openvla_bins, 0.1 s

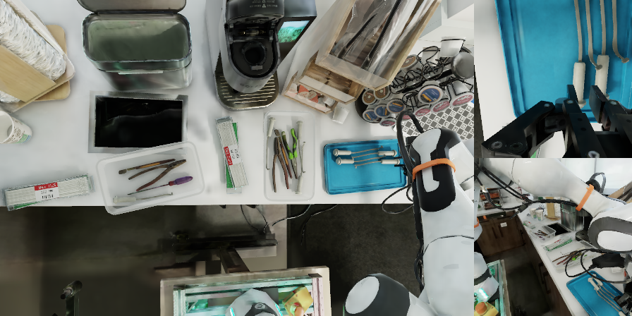R 525 13 920, -15 8 99, 0 -100 8, 21. Camera 891, 16 -6 -98

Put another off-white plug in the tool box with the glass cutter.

128 128 128 128 128 128 62
